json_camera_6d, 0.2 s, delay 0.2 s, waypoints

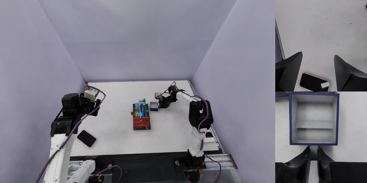R 194 134 958, -68 41 61, 11 -76 64, 12. L -264 84 657, 15 -30 94, 93 36 -3, 59. Camera 878, 0 -62 -79
{"right": {"position": [0.194, 0.134, 0.958], "rotation": [-0.722, -0.503, -0.476, 0.112, -0.763, 0.636], "gripper": 0.012}, "left": {"position": [-0.264, 0.084, 0.657], "rotation": [0.331, -0.883, -0.332, 0.932, 0.361, -0.031], "gripper": 0.059}}

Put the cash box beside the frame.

{"right": {"position": [0.190, 0.125, 0.950], "rotation": [-0.700, -0.497, -0.513, 0.098, -0.778, 0.620], "gripper": 0.000}, "left": {"position": [-0.325, 0.116, 0.619], "rotation": [-0.071, -0.873, -0.483, 0.978, -0.156, 0.139], "gripper": 0.060}}
